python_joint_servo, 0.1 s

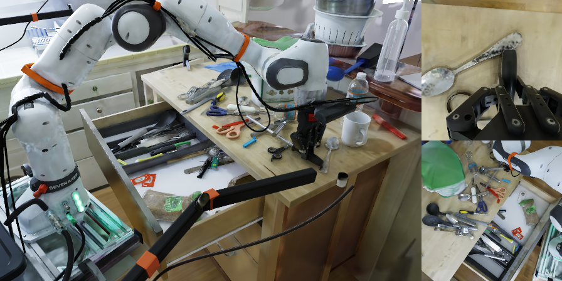R joints -23 44 -21 -79 8 124 -120, 568 -488 17, -3 -14 -99, -98 22 0, 25. Camera -248 -829 594, 62 57 -54, 67 -74 0
arm.servo_j([-0.396, 0.759, -0.375, -1.379, 0.143, 2.166, -2.100])
arm.gripper.move(0.025)

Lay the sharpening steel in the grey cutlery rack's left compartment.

arm.servo_j([-0.398, 0.761, -0.375, -1.373, 0.145, 2.159, -2.102])
arm.gripper.move(0.001)
